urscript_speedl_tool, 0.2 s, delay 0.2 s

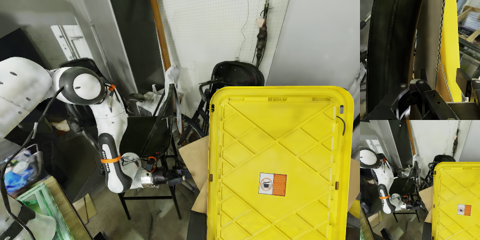R -4 584 400, 99 -13 -4, -10 -46 -88, 46. Camera 544, -5 58 82, 100 8 0

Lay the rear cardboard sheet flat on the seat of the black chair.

speedl(in_tool([-0.001, -0.002, 0.039, 0.00, 0.00, 0.00]), a=5)
rq_move(120)
